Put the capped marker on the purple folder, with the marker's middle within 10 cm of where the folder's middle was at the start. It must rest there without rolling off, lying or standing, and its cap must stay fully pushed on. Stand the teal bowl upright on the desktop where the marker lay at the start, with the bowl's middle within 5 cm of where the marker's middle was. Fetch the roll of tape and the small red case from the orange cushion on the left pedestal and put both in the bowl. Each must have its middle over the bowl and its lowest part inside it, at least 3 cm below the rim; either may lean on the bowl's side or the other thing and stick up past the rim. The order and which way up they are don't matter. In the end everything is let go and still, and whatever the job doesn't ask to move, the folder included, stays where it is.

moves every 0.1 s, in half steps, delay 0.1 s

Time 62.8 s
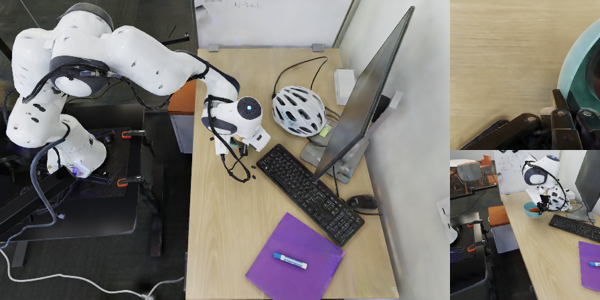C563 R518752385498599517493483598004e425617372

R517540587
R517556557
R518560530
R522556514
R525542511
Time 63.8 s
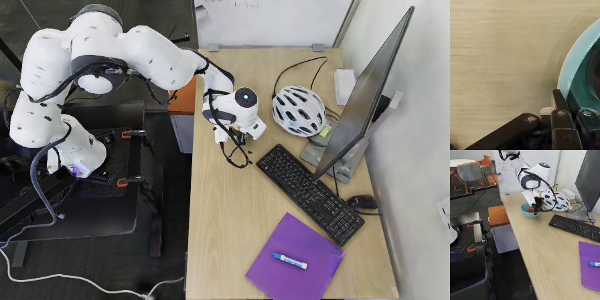C563 R517763398498599516493484598004e429622378

R523508511
R523508511
R521506512
R513506508
R506504504
hold
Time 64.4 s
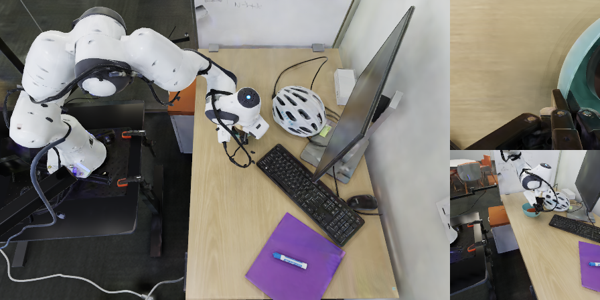C563 R521763400499598517493483598004e431624377

R496502501
R494502500
R494502500
R494502500
R494502500
R494502500
R494502500
R494502500
R494502500
R494502500
R494502500
R494502500
R496502499
R496500499500500500540
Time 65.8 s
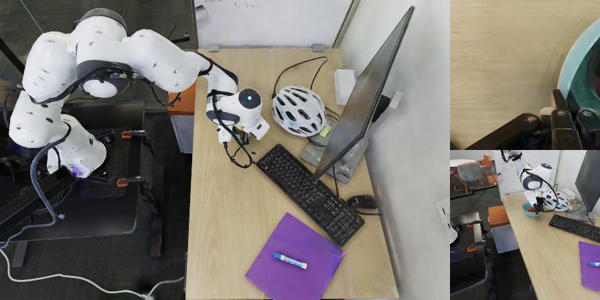C563 R521763400499598518493482598004e431624377

R496500499500500500540
R497500499500500500538
R504492499499502498529
R508468499499502496520
R508448499499502496510
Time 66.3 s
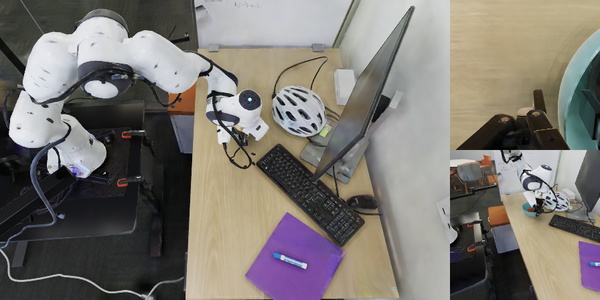C563 R519765400497598518493482598038e431624377

R508410497
R503376497
R501360496
R496356493
R491378492
